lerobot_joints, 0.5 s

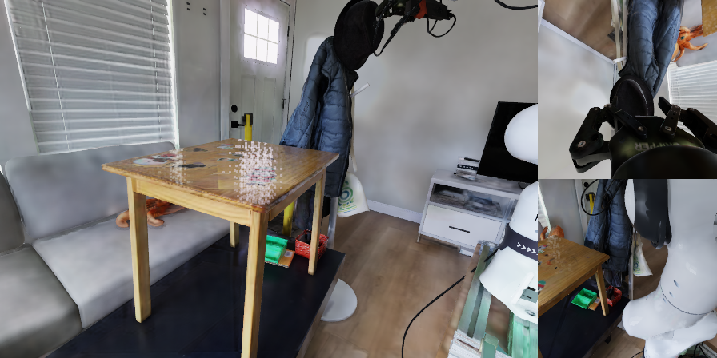R joints -43 -18 8 -115 9 157 -7, 538 -359 991, 74 -45 -50, 52 85 0, 87. Camera 89 717 733, 64 -70 -30, -73 -69 5
{"j1.pos": -43.2, "j2.pos": -18.4, "j3.pos": 8.4, "j4.pos": -115.4, "j5.pos": 9.0, "j6.pos": 157.1, "j7.pos": -7.0, "grip.pos": 100}

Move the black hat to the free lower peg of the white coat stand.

{"j1.pos": -44.2, "j2.pos": -7.6, "j3.pos": 9.0, "j4.pos": -111.8, "j5.pos": 7.7, "j6.pos": 164.3, "j7.pos": -8.1, "grip.pos": 100}
